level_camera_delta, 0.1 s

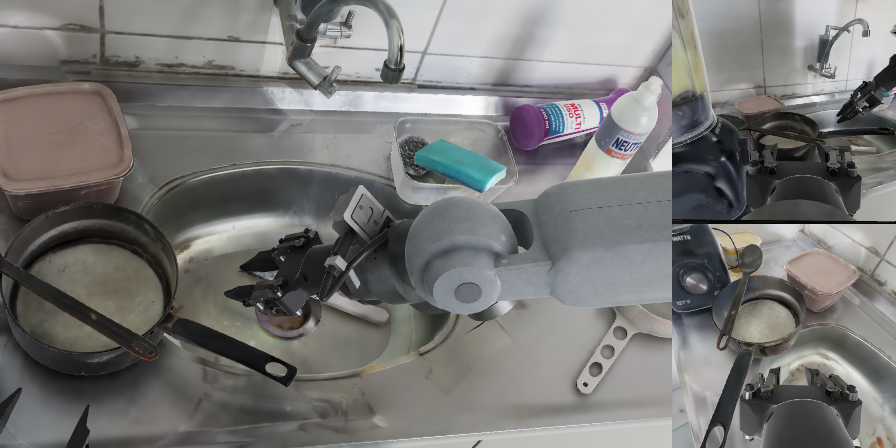R 54 755 478, -56 77 30, 38 -9 92, 38. L -107 707 294, 16 31 94, 99 0 -17, 62. Camera 976, 17 78 60, 98 -21 0

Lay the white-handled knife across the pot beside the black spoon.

R558532538495497493499 L500500500500500500499
